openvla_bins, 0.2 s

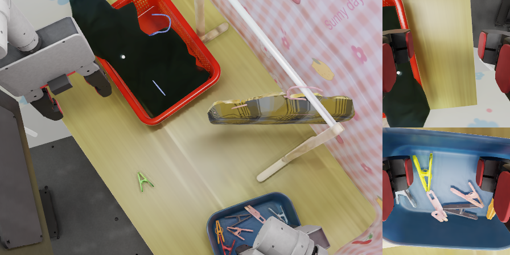R 199 316 1113, -1 20 98, -92 38 -9, 106. L -273 -69 997, 4 28 96, -91 40 -8, 106. Camera 1187, 0 -20 -98

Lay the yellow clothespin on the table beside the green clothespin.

128 129 134 128 128 128 255 128 128 128 128 128 128 255
